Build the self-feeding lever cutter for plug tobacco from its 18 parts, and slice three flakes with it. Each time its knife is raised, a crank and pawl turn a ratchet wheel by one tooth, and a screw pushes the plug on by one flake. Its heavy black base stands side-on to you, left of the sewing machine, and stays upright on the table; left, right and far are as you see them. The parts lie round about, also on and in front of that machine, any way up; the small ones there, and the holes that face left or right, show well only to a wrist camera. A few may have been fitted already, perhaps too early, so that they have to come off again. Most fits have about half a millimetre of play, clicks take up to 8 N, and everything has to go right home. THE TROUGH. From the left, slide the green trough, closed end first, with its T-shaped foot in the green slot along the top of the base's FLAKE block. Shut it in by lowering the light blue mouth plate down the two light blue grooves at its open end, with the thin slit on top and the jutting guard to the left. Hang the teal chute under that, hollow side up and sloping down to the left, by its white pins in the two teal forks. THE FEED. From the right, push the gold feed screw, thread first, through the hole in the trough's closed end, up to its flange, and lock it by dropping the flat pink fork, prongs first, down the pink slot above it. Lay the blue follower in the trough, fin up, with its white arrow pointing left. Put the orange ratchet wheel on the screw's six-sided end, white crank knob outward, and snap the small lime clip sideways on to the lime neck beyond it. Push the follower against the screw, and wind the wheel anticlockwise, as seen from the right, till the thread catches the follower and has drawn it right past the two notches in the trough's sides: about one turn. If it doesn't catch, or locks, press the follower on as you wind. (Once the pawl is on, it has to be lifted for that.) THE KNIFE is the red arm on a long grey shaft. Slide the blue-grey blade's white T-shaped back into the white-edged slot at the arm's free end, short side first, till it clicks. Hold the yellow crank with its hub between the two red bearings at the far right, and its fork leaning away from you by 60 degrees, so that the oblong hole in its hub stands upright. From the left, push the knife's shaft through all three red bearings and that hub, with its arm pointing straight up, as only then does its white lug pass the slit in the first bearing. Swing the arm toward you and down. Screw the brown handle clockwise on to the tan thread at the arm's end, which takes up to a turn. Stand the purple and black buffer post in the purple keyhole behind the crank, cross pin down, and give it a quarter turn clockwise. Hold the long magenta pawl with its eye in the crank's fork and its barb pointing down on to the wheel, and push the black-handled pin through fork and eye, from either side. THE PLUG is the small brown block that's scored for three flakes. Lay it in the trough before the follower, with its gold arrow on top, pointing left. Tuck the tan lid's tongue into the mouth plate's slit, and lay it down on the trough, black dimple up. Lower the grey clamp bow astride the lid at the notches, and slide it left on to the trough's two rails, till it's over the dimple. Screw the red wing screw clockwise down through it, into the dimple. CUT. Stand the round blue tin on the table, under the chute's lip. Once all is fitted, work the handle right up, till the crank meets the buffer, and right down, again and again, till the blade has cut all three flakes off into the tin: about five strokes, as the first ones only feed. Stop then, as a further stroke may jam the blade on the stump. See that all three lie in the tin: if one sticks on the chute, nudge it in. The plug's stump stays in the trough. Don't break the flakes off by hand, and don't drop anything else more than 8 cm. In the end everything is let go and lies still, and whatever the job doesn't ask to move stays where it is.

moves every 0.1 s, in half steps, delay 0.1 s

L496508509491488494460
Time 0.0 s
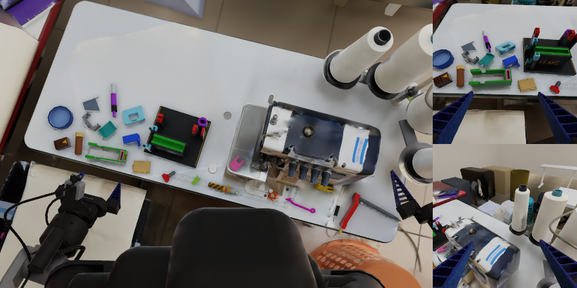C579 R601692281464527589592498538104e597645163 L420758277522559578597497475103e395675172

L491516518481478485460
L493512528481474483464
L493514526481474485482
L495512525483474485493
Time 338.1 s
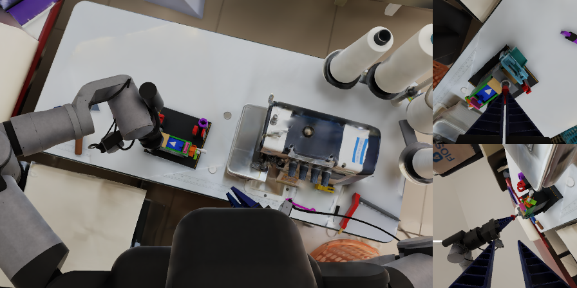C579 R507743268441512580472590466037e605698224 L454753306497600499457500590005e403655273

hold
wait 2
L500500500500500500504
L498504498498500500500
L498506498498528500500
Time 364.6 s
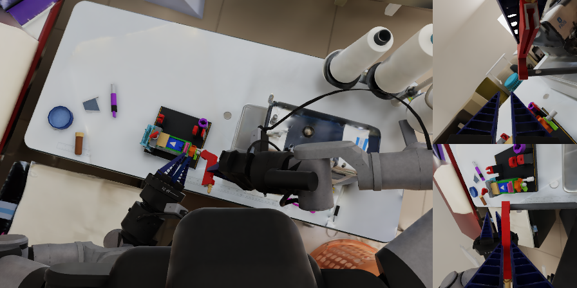C579 R493728279433572518561567458012e603651265 L481736289557493582558574465019e391698224

R476498515499504506490
R477498517499504506490
R476498513
R478496514501502504490
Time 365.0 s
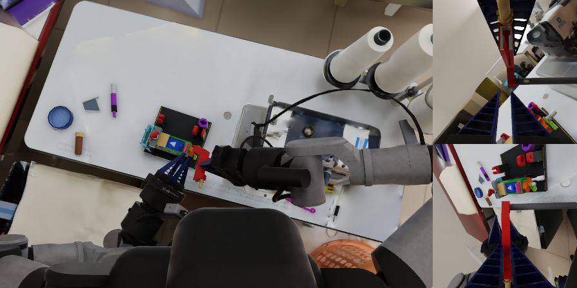C579 R487727282431570518558569457012e601654267 L481736289558493581558574465019e391698224

R488498510
R494506511
R494512511504500499490
R496514511
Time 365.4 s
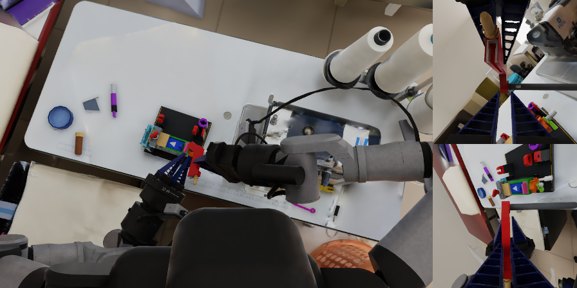C579 R485728284430568520557571459012e599656269 L481736289558493581558574465019e391698224

R498514509504500499490
R498514511
R498512509504500499490
R500510510
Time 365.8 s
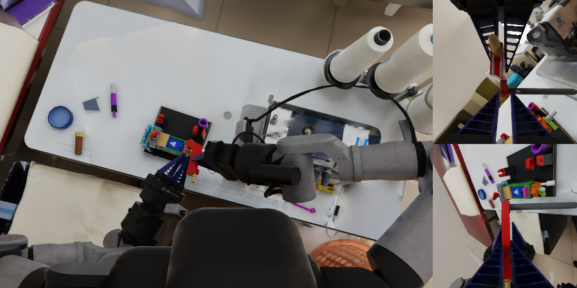C579 R484730285430568521558571460012e598658270 L481736289558493581558574465019e391698224

R499510508502500500490
R499508506504498499490
R499508504
R499510504
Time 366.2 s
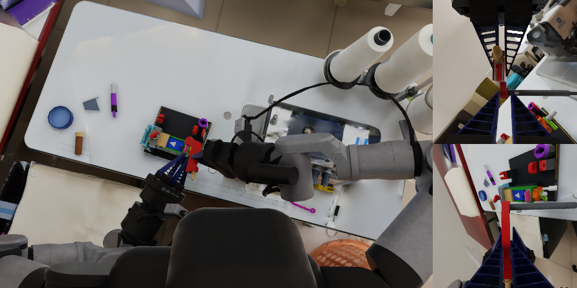C579 R484731287430568523558572463012e597660270 L481736289558493581558574465019e391698224

R499510504
R500508502502500500490
R501508504
R501506504
